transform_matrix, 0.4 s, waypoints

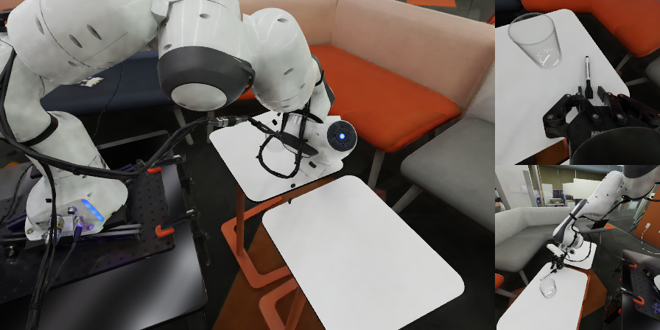R 631 62 17, 19 58 -79, 95 -32 -1, 43. Camera 221 -540 703, 21 68 -70, 94 -34 -5
matrix: 0.256 0.948 0.191 0.631 0.748 -0.320 0.581 0.062 0.612 -0.005 -0.791 0.017; gripper: 0.043

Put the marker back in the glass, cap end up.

matrix: 0.256 0.948 0.192 0.631 0.749 -0.320 0.581 0.062 0.612 -0.005 -0.791 0.018; gripper: 0.002
